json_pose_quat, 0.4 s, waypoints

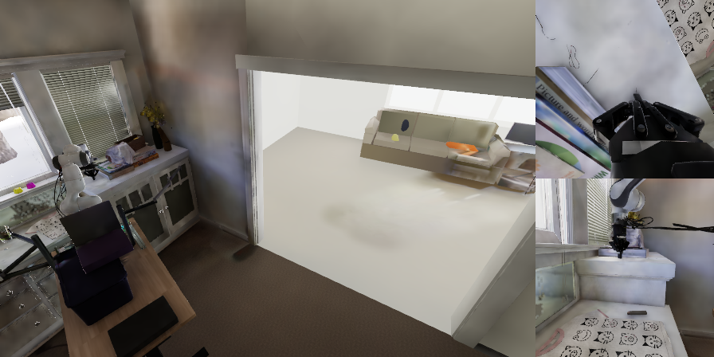R 606 -173 226, -2 1 -100, 38 92 0, 2. Camera -2008 -5 1477, 63 -58 -52, -68 -73 0
{"arm": {"position": [0.606, -0.173, 0.226], "rotation": [0.011, -0.196, -0.981, -0.004], "gripper": 0.002}}

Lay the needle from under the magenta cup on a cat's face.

{"arm": {"position": [0.603, -0.175, 0.245], "rotation": [0.005, -0.196, -0.981, 0.001], "gripper": 0.000}}
